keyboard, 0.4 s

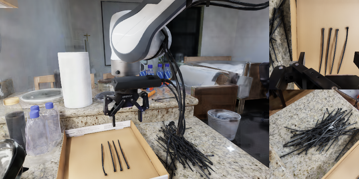R -29 249 499, 0 100 1, -94 0 -34, 88. Camera 417, 0 25 97, 100 2 0

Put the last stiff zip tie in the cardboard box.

> a1 x1
